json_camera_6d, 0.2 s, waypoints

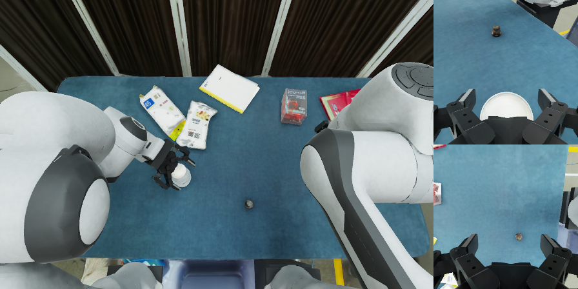R 248 45 600, 0 38 93, 1 92 -38, 85. L -105 109 839, 66 58 48, -48 82 -32, 85. Camera 889, 1 -36 -93
{"right": {"position": [0.248, 0.045, 0.600], "rotation": [1.000, -0.006, 0.006, 0.008, 0.925, -0.380], "gripper": 0.085}, "left": {"position": [-0.105, 0.109, 0.839], "rotation": [0.578, 0.012, -0.816, -0.476, 0.817, -0.325], "gripper": 0.085}}

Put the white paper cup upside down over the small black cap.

{"right": {"position": [0.248, 0.045, 0.600], "rotation": [1.000, -0.006, 0.006, 0.008, 0.925, -0.380], "gripper": 0.085}, "left": {"position": [-0.106, 0.108, 0.840], "rotation": [0.577, 0.014, -0.817, -0.477, 0.818, -0.322], "gripper": 0.082}}
